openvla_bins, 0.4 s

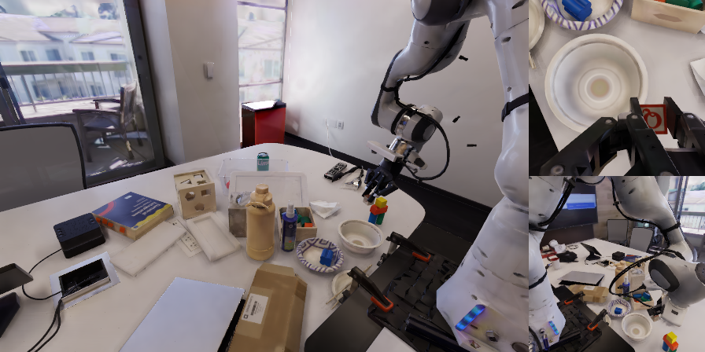R 371 75 920, -49 82 27, -29 -45 84, 26. Camera 655, 2 -88 -47

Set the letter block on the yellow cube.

159 116 142 128 125 126 0
